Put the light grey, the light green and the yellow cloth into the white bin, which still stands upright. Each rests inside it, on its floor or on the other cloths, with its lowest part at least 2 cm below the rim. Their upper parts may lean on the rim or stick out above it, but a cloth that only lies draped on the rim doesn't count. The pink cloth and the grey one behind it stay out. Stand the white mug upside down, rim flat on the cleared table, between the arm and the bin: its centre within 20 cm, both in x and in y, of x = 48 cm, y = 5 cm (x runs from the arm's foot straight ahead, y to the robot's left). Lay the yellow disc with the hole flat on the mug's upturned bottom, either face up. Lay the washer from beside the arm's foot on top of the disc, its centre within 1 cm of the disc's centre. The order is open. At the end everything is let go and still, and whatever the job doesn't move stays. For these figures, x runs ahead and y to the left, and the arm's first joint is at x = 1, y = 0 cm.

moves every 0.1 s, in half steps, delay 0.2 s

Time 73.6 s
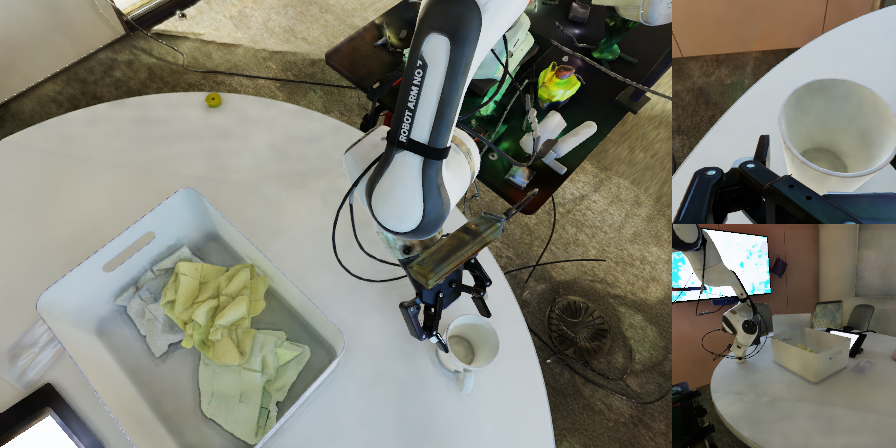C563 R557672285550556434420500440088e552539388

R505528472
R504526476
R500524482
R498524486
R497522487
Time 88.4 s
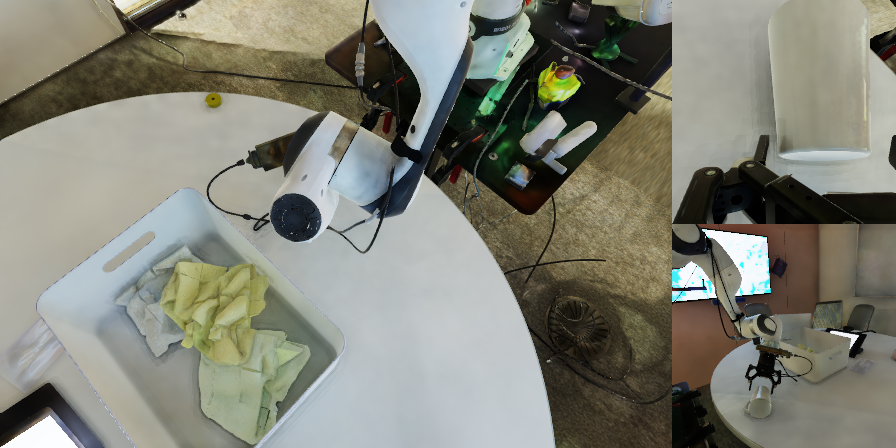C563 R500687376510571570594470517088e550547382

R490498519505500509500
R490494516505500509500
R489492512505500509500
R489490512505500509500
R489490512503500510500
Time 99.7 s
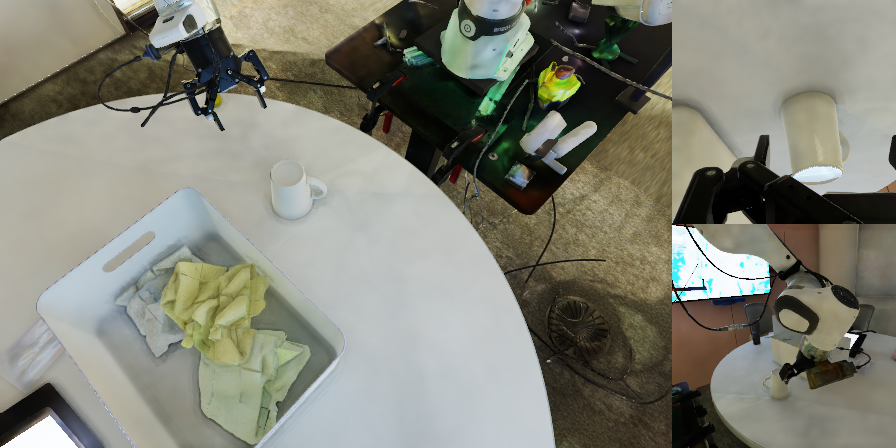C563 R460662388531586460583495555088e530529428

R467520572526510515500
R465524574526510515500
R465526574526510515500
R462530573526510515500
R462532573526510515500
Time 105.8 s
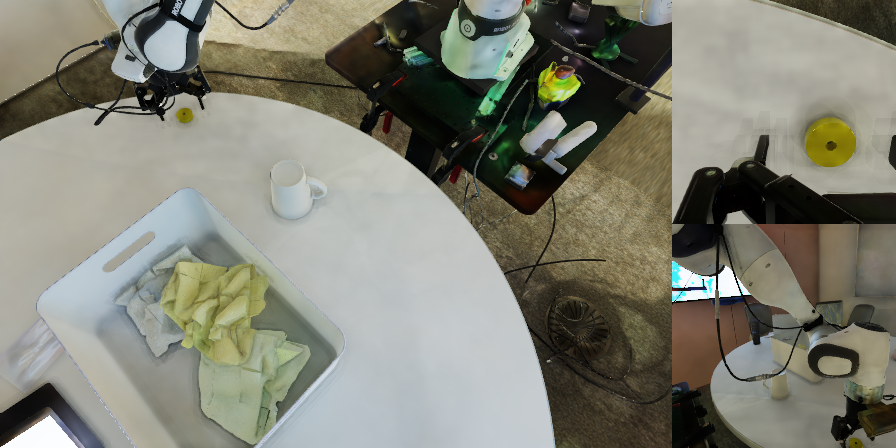C563 R417693417500600499593500537088e511556419

R501500504
R499500506
R501498504
hold
hold
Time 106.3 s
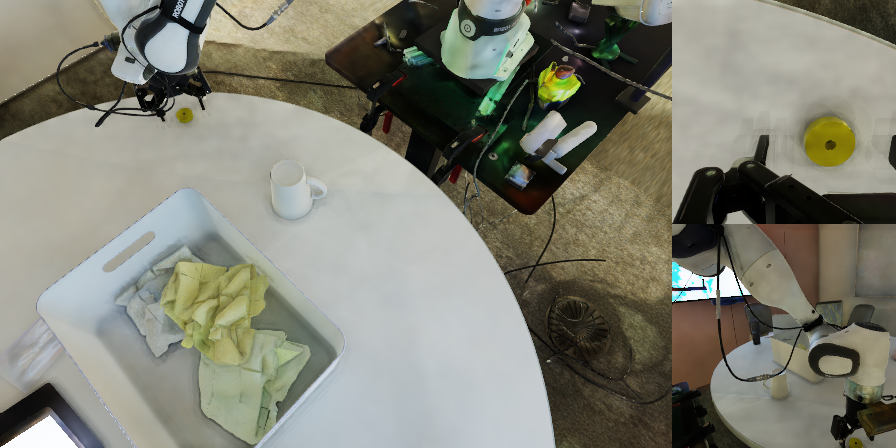C563 R417693417501600500593499537088e511556419

hold
hold
R500500500500500500460
R500500500500500500460
R500500500500500500460
R500500500500500500460
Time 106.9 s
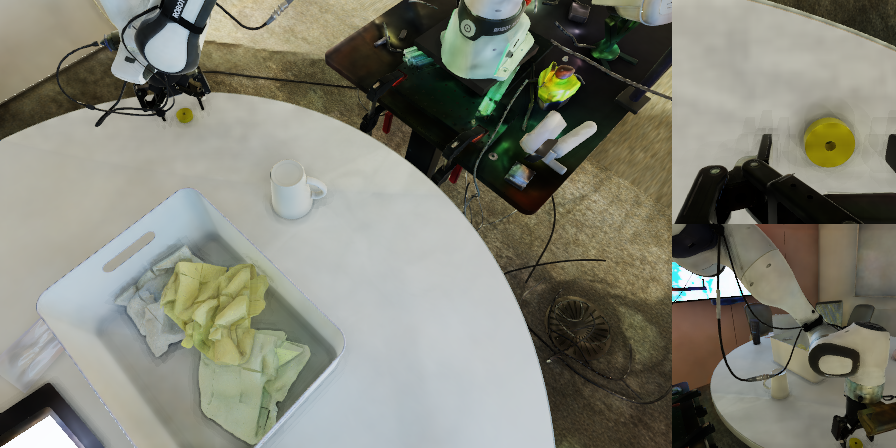C563 R417693417501600500593499537074e511556419

R500500500500500500460
R500500500500500500460
R500500500500500500460
R500500500500500500464
R500500500500500500464
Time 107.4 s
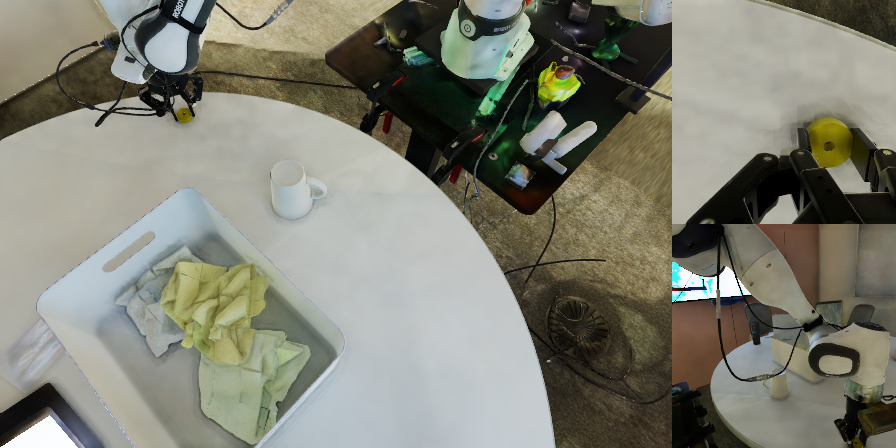C563 R417693417501600500593499537035e511556419

R500500500500500500464
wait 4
R502476499500488500490
R503452497500478500490
R515428487500462500490
R528408477497454500490
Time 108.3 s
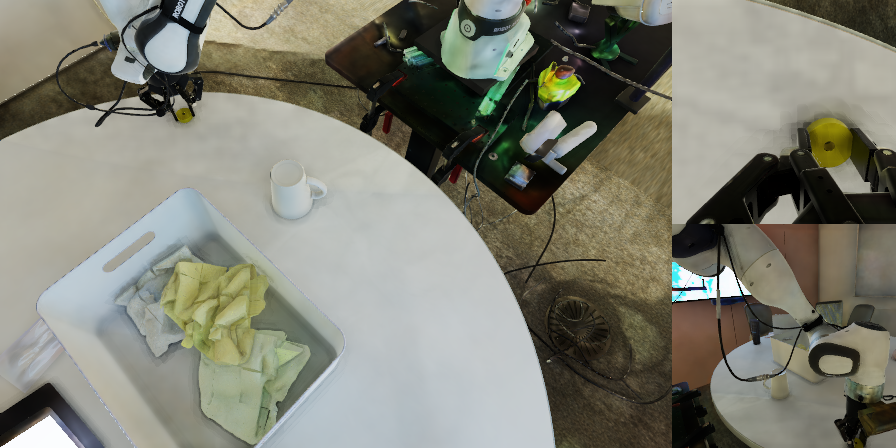C563 R417692418501600501592499540035e512555419

R550408463497452500490
R571416454497454500490
R587434445496456498490
R595446442496458498490
R595454442497460500490
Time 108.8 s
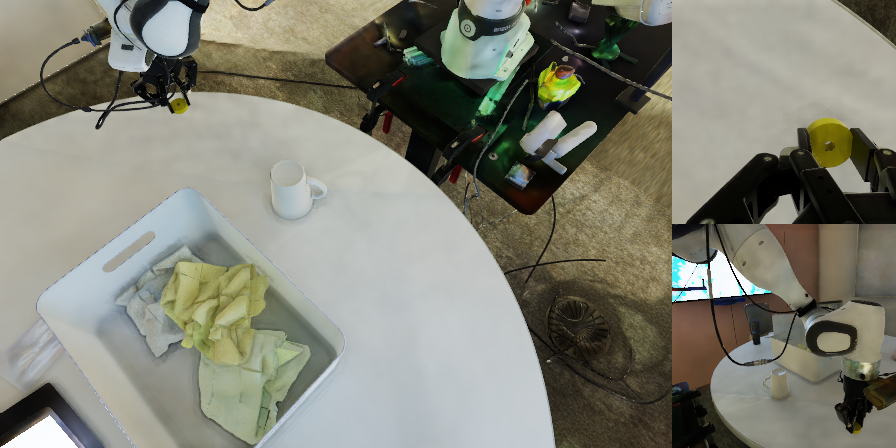C563 R421679412500600502578499562035e518546418

R590456443497460500490
R588456443497460503490
R585456442495462504490
R583454444495462504490
R582454445495462504490
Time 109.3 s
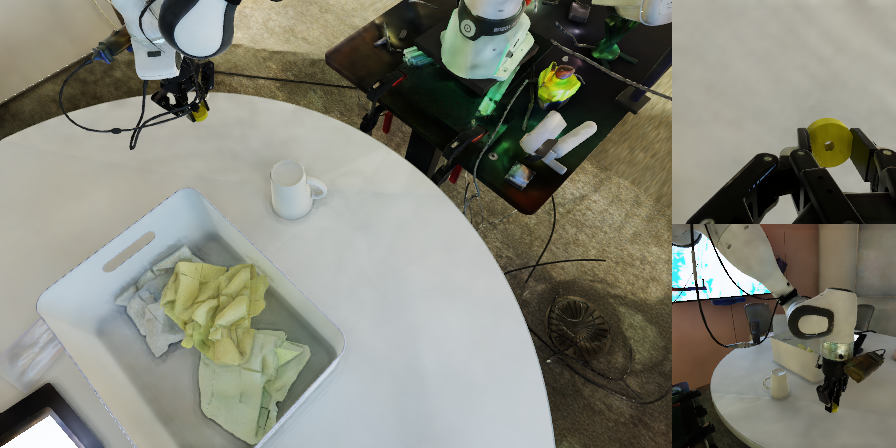C563 R435673400503600502562497578035e526537417

R582454445495460504490
R582454445495460504490
R582454445494460505490
R579454445495460507490
R579454445495460507490
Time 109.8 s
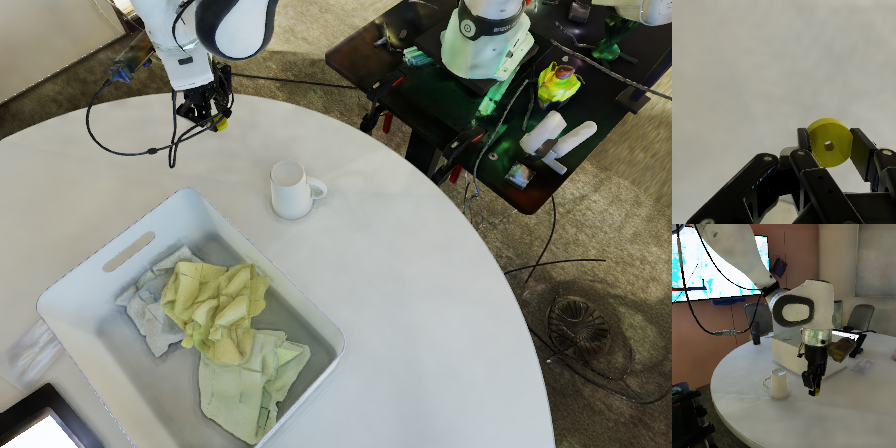C563 R448667389503600502543497590035e535529417

R579454445495462504490
R579454445495462504490
R579456445495460504490
R580460446495460504490
R582464445495460504490
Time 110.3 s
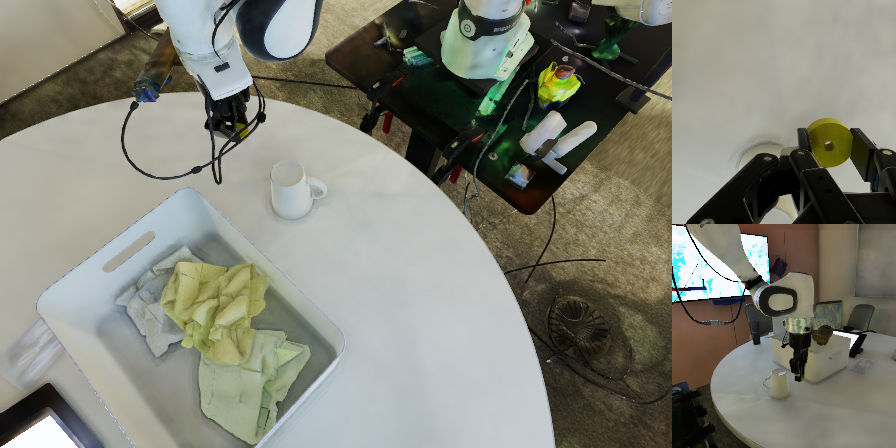C563 R461661378502600502522498597035e543523418

R582470445495460504490
R580476446497460503490
R559482464497470503490
R551496468495474504490
R544506474495476504490
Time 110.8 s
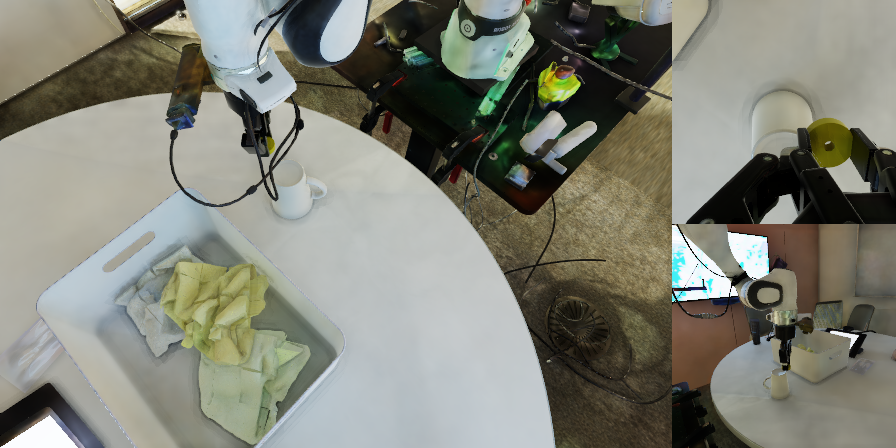C563 R474658367502600502501498600035e549520419

R539512475495476504490
R530508480495482504490
R520512483495488504490
R511516488495492504490e492502506
R506518492495492504490e487504506
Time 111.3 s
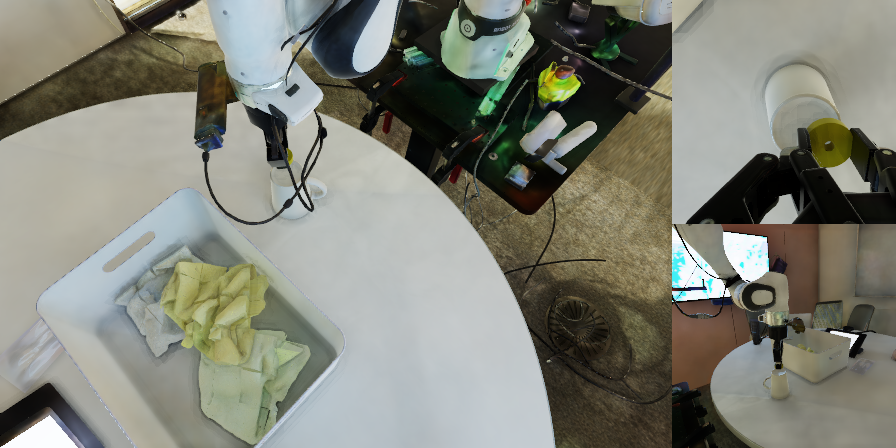C563 R481660364502600502491498600035e551520418

R504522492495494504490
R499518496495498504490
R498516494
R498516494
R498518494
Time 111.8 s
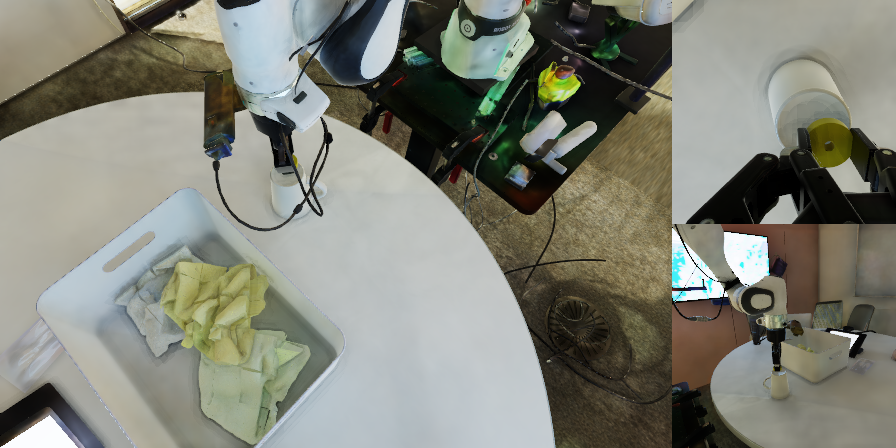C563 R482663363502600502489498599035e549520418

R498516494
R498510494
R498504494
R498500494
R498498494
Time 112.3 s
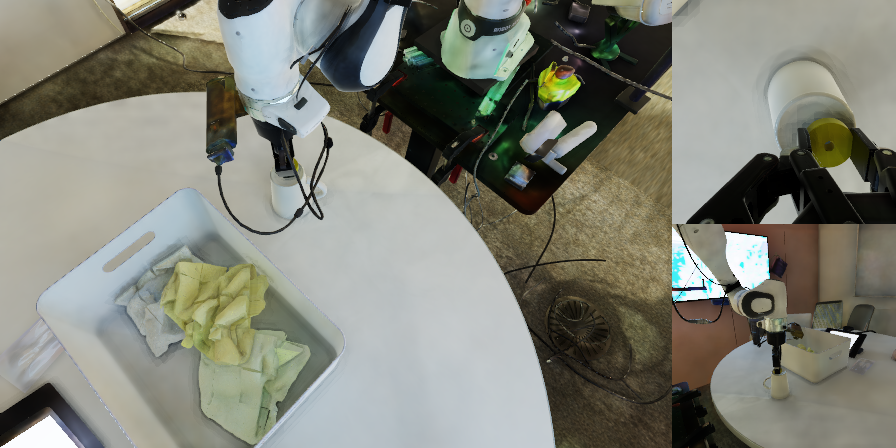C563 R482666363502600502489498599035e548521417

R498498494
hold
hold
hold
hold
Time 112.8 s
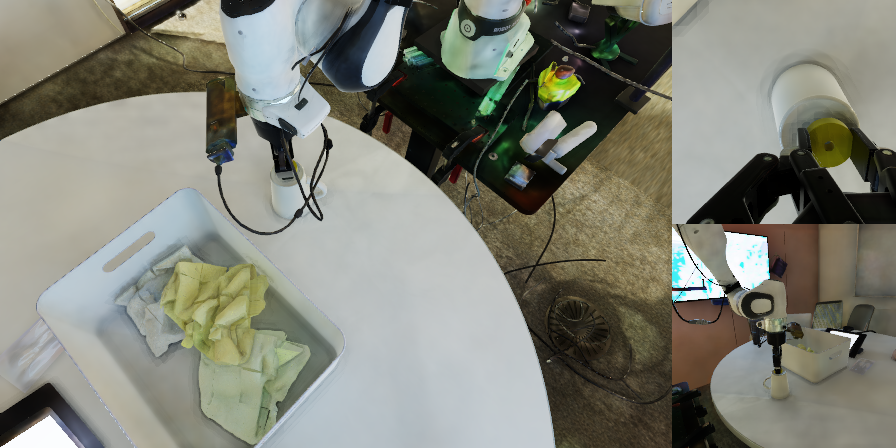C563 R481666362501600500489500599035e548521417

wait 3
R502498499
R502500499
R500502497
R502504496
R501506494
R501506494
R501508494
R499510493
R501510494500500500519
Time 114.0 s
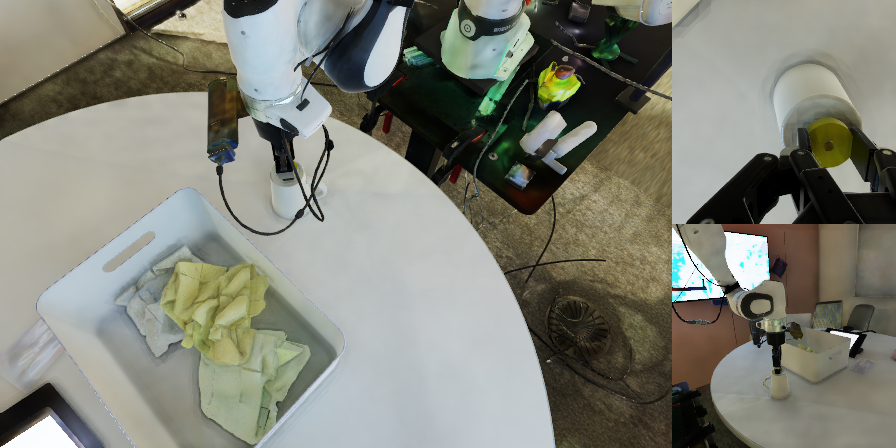C563 R482666362500600500489500599035e548521417

R501510494500500500519
R499510496500500500519
R499510496502500499512
R499510496
R499508496
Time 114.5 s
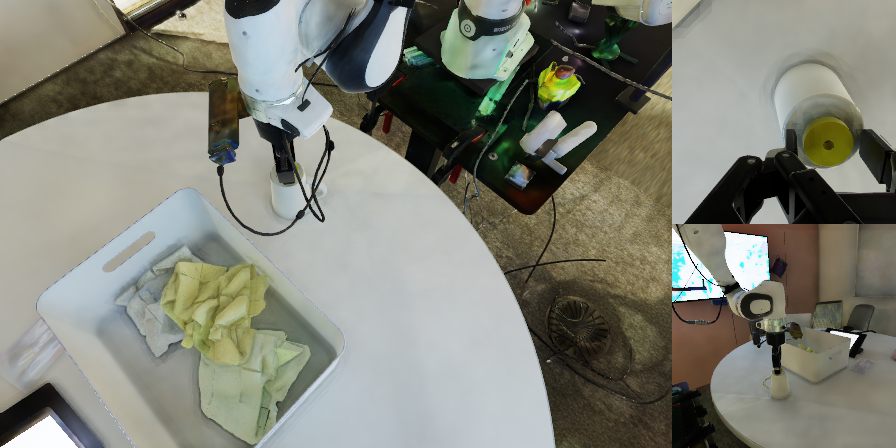C563 R482666362500600500489500599055e548522417

R498508494
R498506494
R495502494
R495500494
R496498498
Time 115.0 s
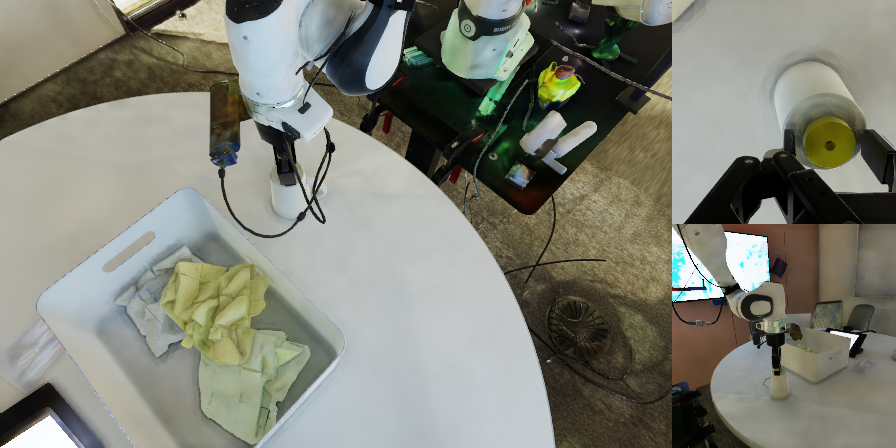C563 R482667361501600500489500599055e547522416

hold
R501474504
R502448506
R529438507502498493500
R556432511502496490500
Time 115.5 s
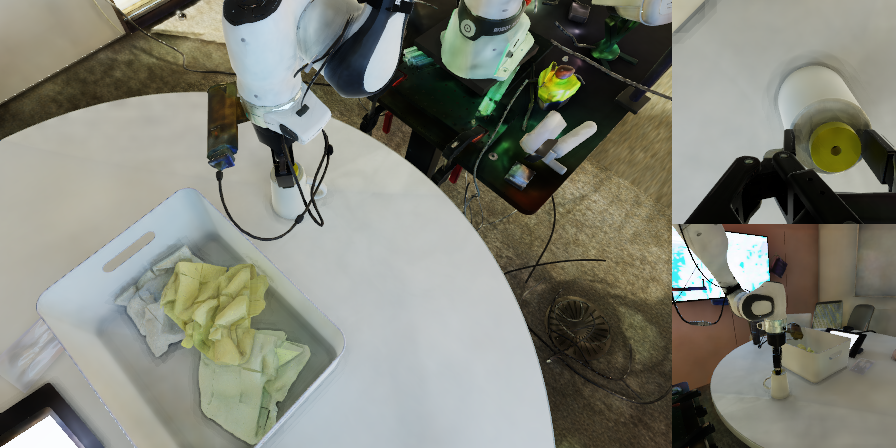C563 R481666360500600500489500599055e548522417

R584450513501496489495
R605472514499496490495
R619490518499496490495
R623498522501498489500
R620498522499500490500
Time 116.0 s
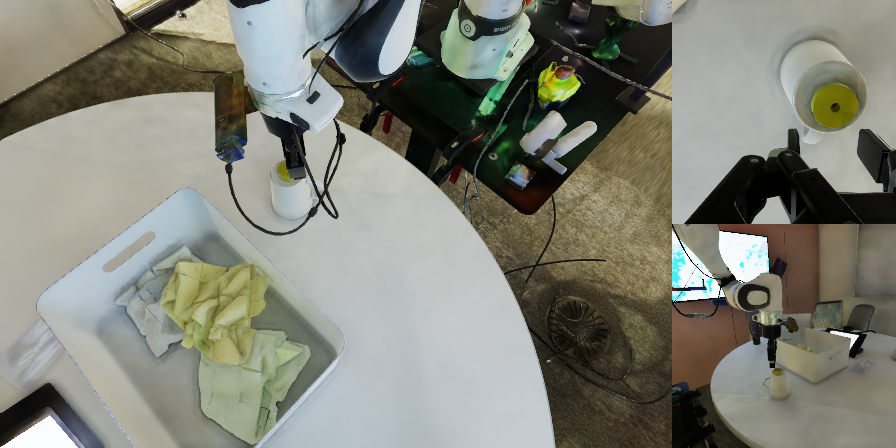C563 R491660360505600502486499599049e554518420

R616496520499500490500
R613496520498500491500
R613496520498500491500
R610496520496500493495
R610496520496500493495
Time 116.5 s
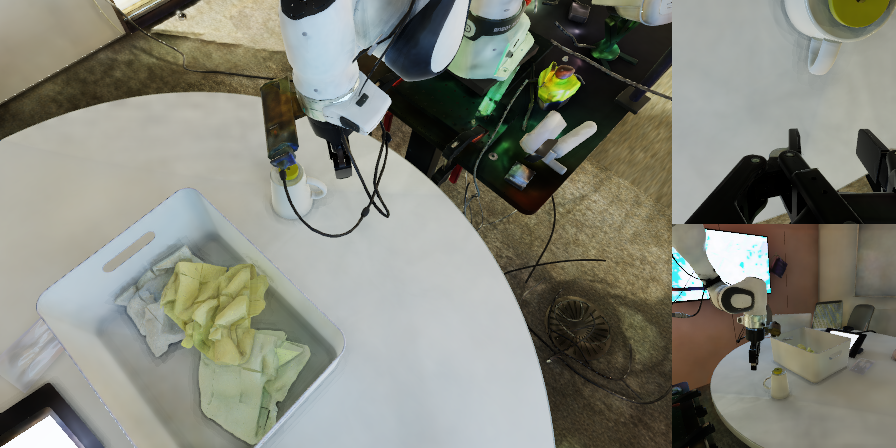C563 R510663362512599504485498599048e560515422

R608496520496500493495
R606496518498500494500
R605498519496500495500
R603498518496500495500
R603500518496500495488
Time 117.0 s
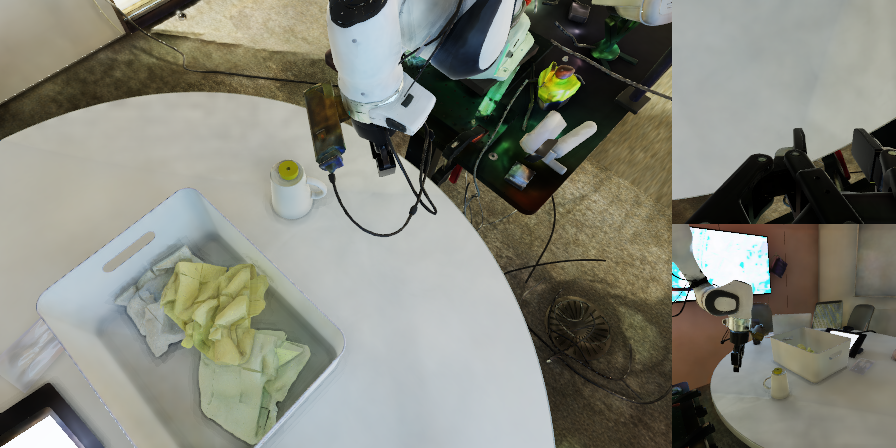C563 R529664364518598505483498599041e566513424

R602500519496498495488
R600500520496500495491
R600500520496500495500
R598500520496500495500
R598500520497498497500
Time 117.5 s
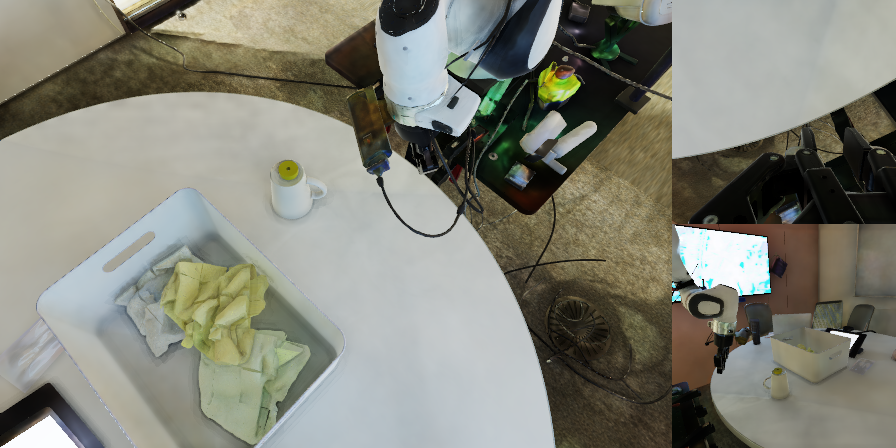C563 R548666365523597506482498598029e571512425

R595500520497498497500
R595500520497498497500
R592502522496500495500
R591506525496500495500
R584514534
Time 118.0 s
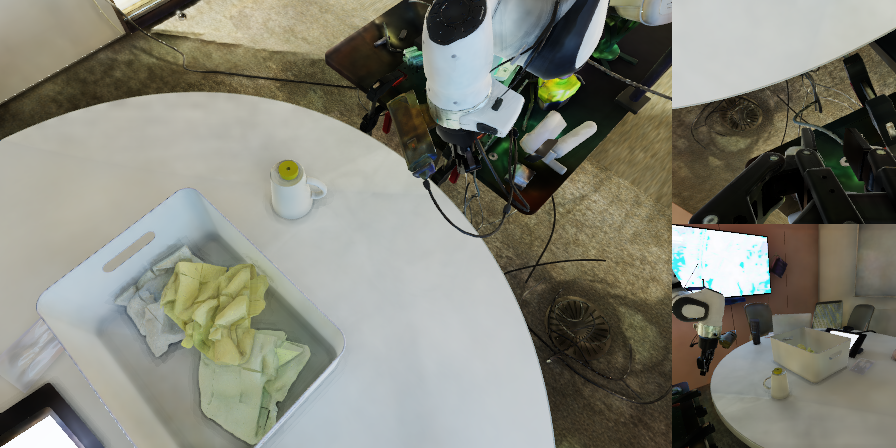C563 R567668367528596508480498598029e576512426

R580520543496498498500
R569530554
R560536562
R547542565
R534542563
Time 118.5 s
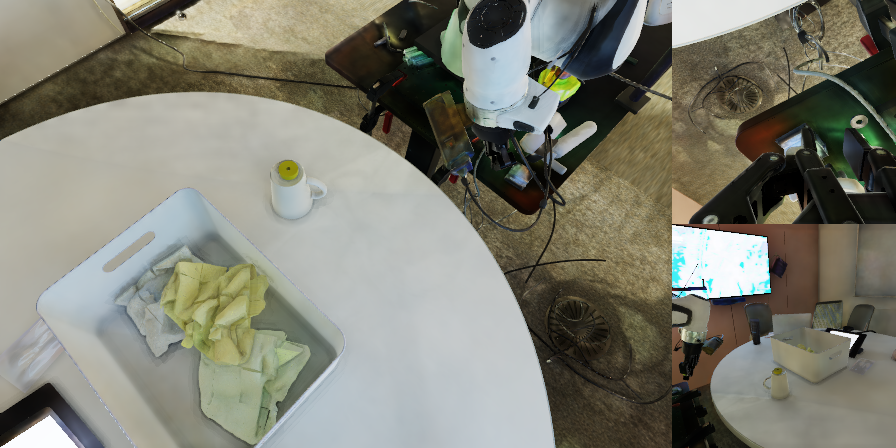C563 R583672373532595507481499598029e580512425

R523538556
R516536547
R509532539
R506528532
R503522529
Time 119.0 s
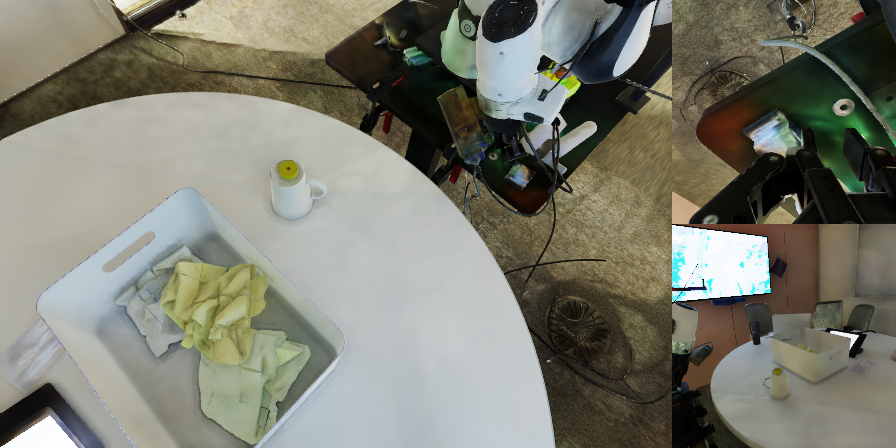C563 R589679381532595507481499598029e580513420

R500516521
R498514517
R497516513
R496518511
R495520509
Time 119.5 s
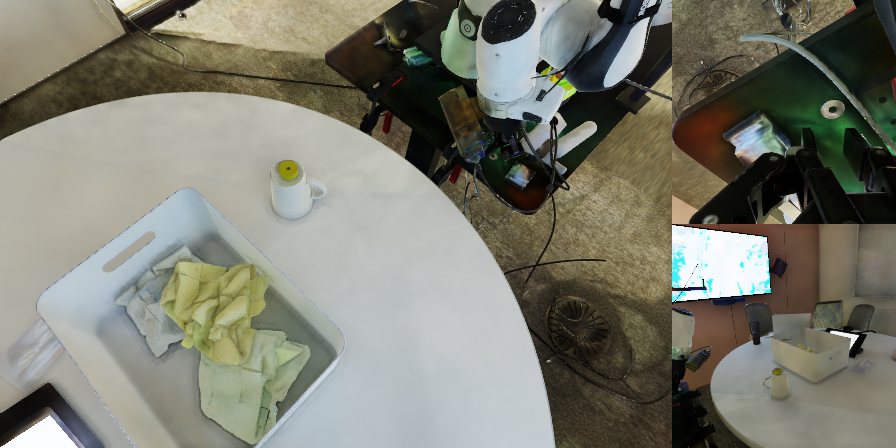C563 R591682384531595507481499598029e578515415

R492514506
R491510505
R491506505
R490504503
R491502502
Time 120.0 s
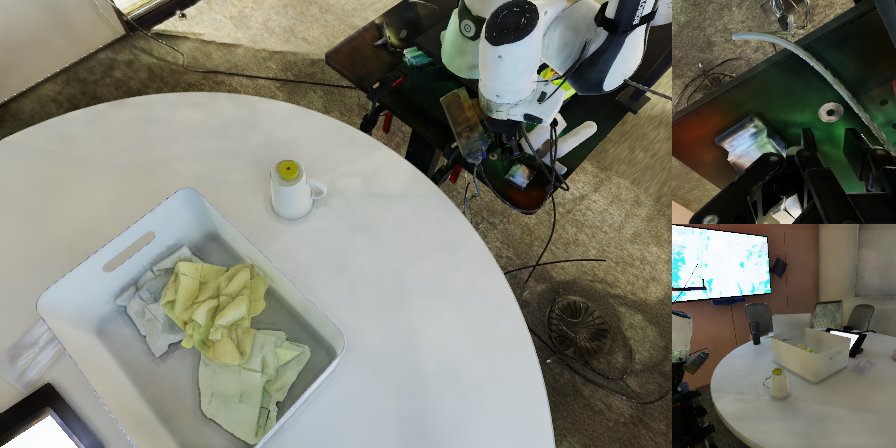C563 R591685385531595507482499598029e573516412

R491500502
R491500502e505498503
R493500504
R494500505
R495500507
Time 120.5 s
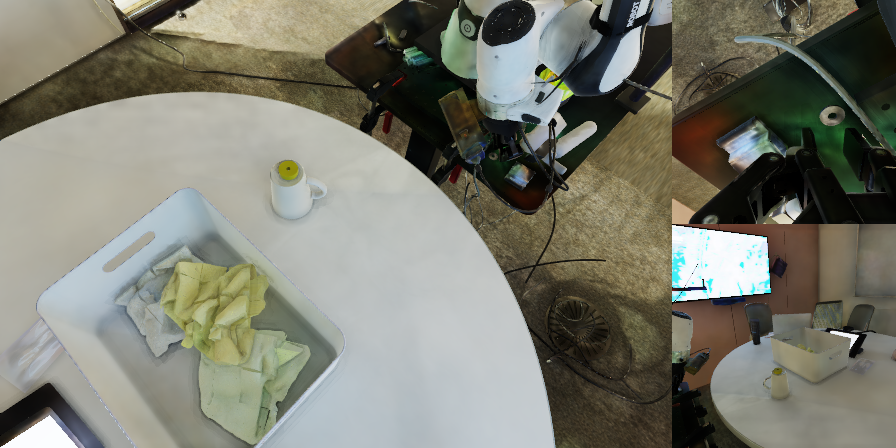C563 R591685385531595506480500598029e570517411

R498500507
R499500506e511498504
hold
hold
Re513498503
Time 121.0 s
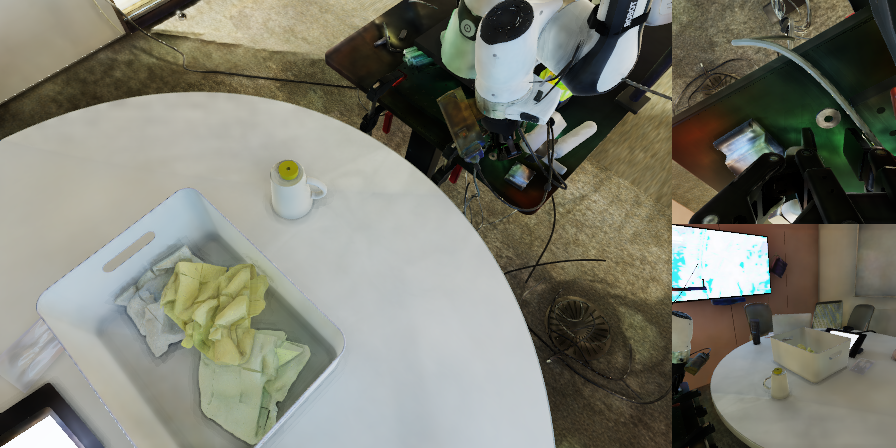C563 R590685385530595506480500598029e570517411

Re511498501
R497502500
R496506501
R496510501
R498512501
R501514502
R503512500e447518484
R503510500e447518487
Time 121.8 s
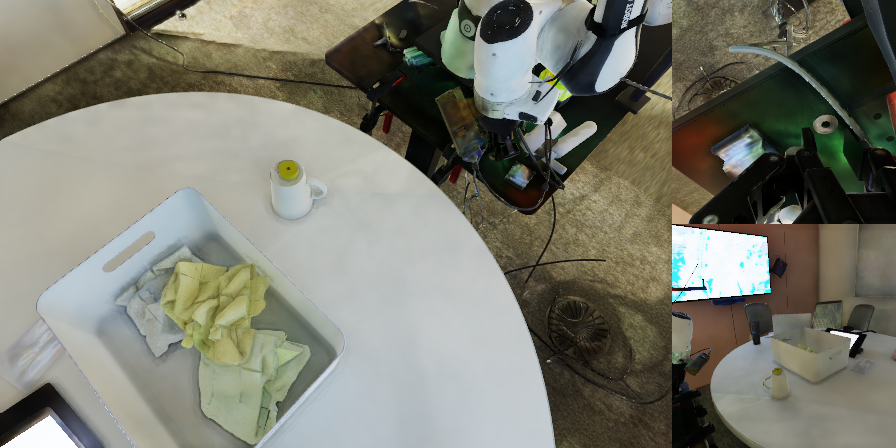C563 R589686386529595506480500598029e567518410

R501510502
R503510503
R502510506
R502508506
R501506507e475508498
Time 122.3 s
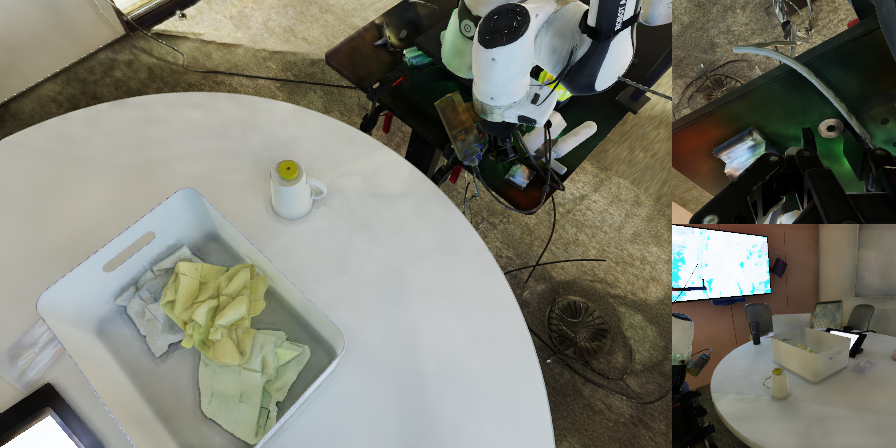C563 R590687385530595506478501598029e561520409

R499504506e479506500
R499504506
R499504506
R501502507
R499502508
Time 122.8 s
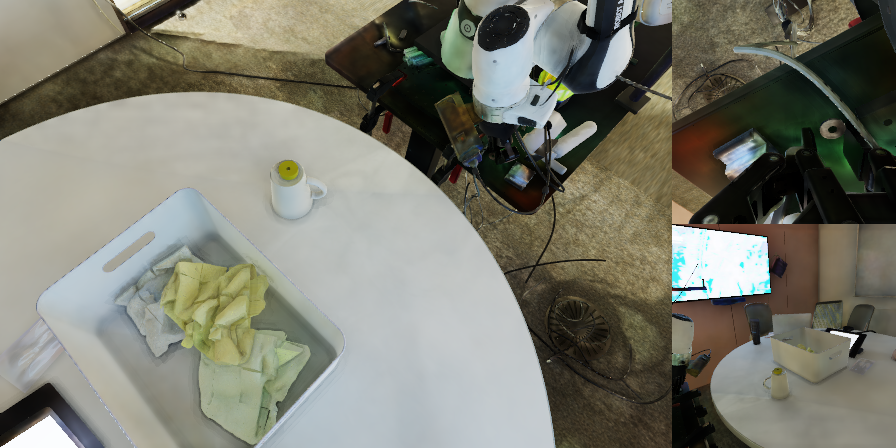C563 R590687385530595506479501598029e559521408

R498500507
R498500507
R498500507
R498500507
R498500507
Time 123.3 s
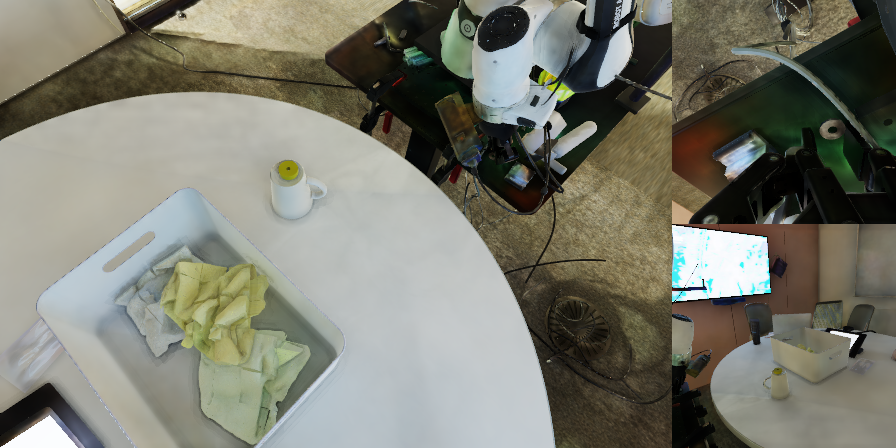C563 R590688385530595506480501598029e558521408

R498502507
R498504507
R498504507
R498504507
R498504507
R498504507
R498504507
R498504507
R498504507
R498504507
R498504507
R498504507
R498504507
R498504507
R498504507502500499471
R498504507502500499471
R499504508503500500474
R499504511503500500482
R499504511503500500482
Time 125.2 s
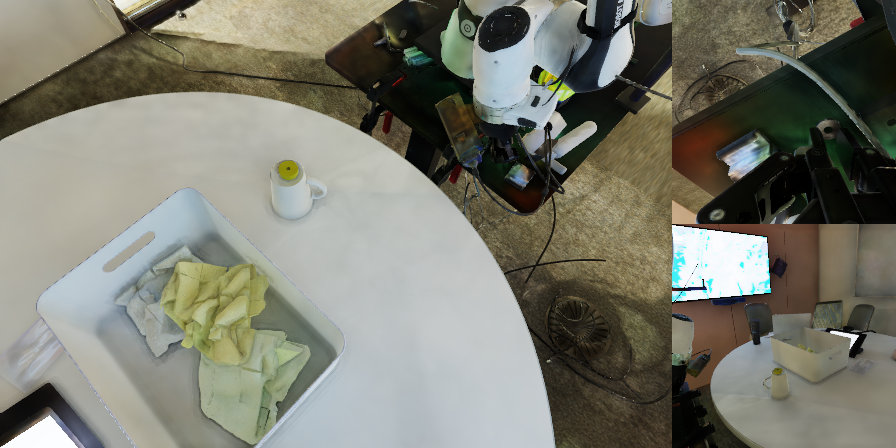C563 R590687384530595505480501598018e558521408

R499504511503500500482
R499504511
R499504511
R499504511
R499504511
R498496510
R496488508
R492474499
R488460489e571456563
R488462479e567458559
R486470477
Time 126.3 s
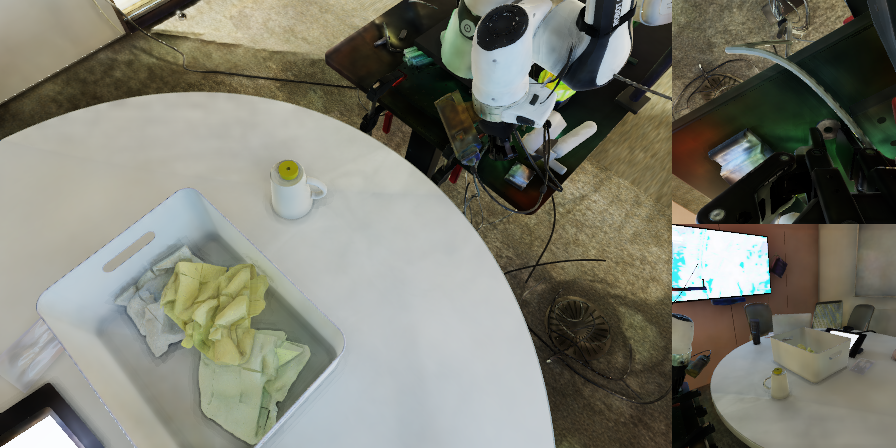C563 R590686386532595507481500598018e559520410

R490480485
R498486486
R502488483
R503488482
R502490480
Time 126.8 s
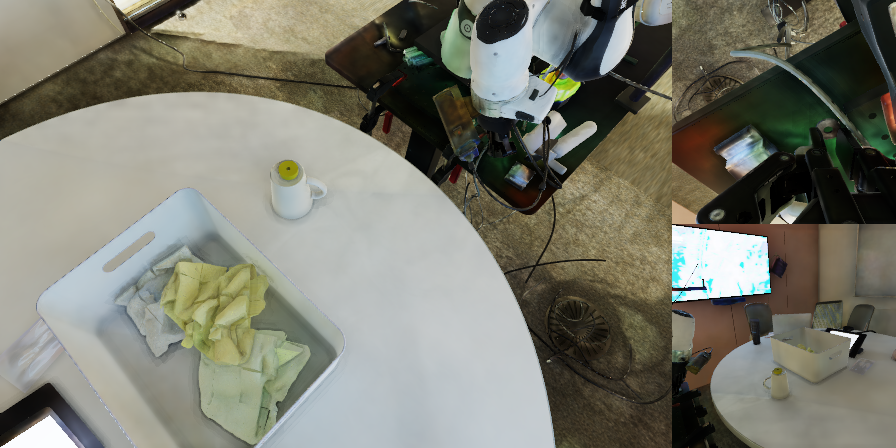C563 R588684385530595507481499598018e564517415

R500492482
R501494486
R501498492
R503500497
hold
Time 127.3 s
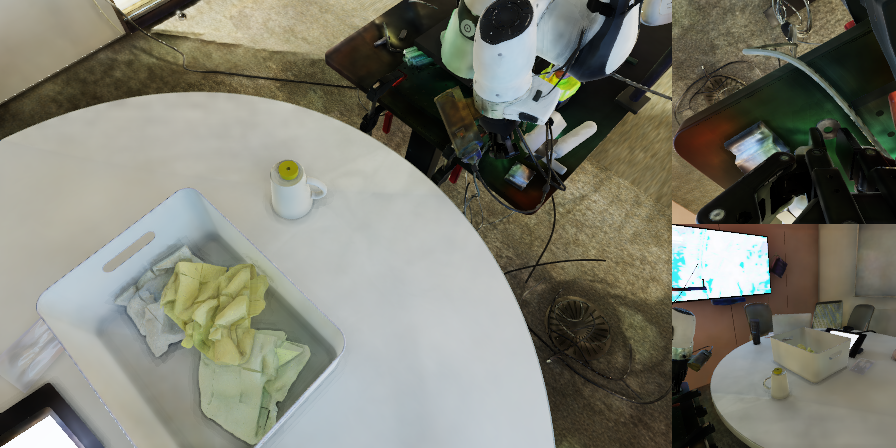C563 R588682383530595507480500598018e567515416

hold
hold
hold
hold
hold
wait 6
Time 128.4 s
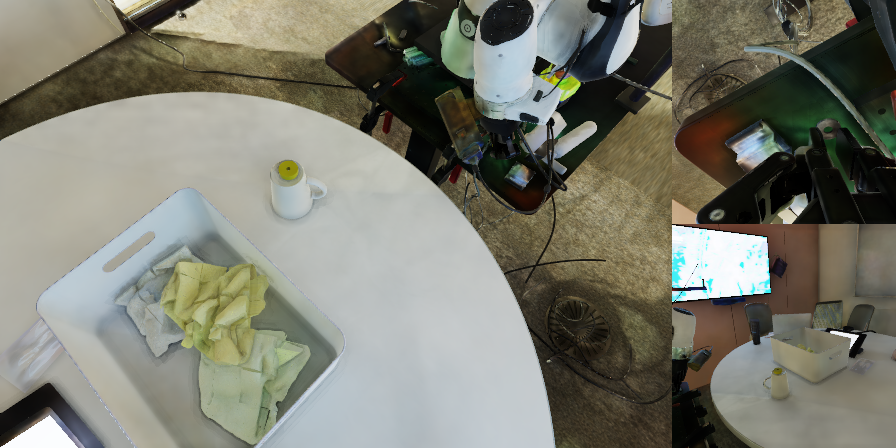C563 R589682383530595507480499598018e568515417

hold
R497500497
R487484482
R479466468
R462444451
R443426441
R425424445498496507490
R415426454499496508490
